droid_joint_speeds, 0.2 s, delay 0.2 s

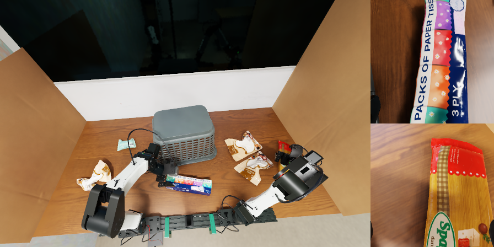R joints -63 111 63 -2 -29 -29, 279 -628 76, 68 -28 -67, -39 -92 -2, 98. L joints -20 85 50 -49 43 81, 204 64 122, -13 -66 -74, -98 19 0, 97. Camera -63 2 894, 63 -3 -77, -9 -100 -3

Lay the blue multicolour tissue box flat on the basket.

[0.00, 0.00, -0.01, 0.01, 0.01, 0.01, 0.00, -0.01, 0.00, 0.01, 0.00, -0.02, -0.03, 0.01]
